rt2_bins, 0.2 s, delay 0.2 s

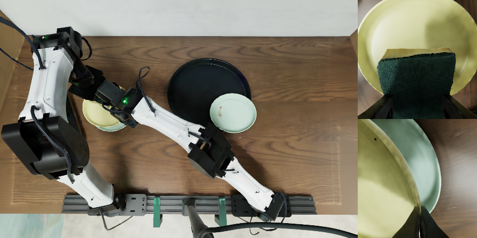R 315 243 76, 16 32 -93, -50 -79 -36, 3. L 365 324 167, -1 -1 -100, 92 -38 0, 41. Camera 63 36 787, 32 0 -95, 1 -100 0

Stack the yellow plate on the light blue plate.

0 128 127 122 124 130 128 255 128 128 128 128 128 128 169
